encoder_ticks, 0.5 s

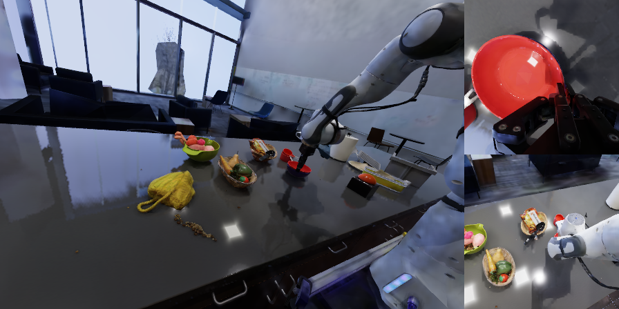R joints -9 25 -8 -129 -5 163 -49, 544 -179 59, 11 -14 -98, -60 78 -17, 4. Camera -10 592 425, 79 -47 -40, -41 -88 22
1951,2334,1955,582,1988,3899,1492,4

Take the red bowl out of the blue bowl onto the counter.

1961,2266,1947,570,1983,3843,1491,0
